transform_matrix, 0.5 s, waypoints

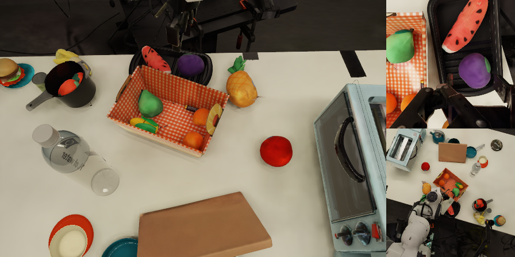R 325 -209 146, -1 -11 -99, -73 68 -6, 61. Camera 806 -366 631, -42 16 -89, 38 92 -2
matrix: -0.687 -0.726 -0.014 0.325 -0.721 0.684 -0.108 -0.209 0.088 -0.064 -0.994 0.146; gripper: 0.061

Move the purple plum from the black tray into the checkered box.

matrix: -0.601 -0.799 -0.001 0.326 -0.799 0.601 -0.017 -0.187 0.014 -0.010 -1.000 0.136; gripper: 0.062
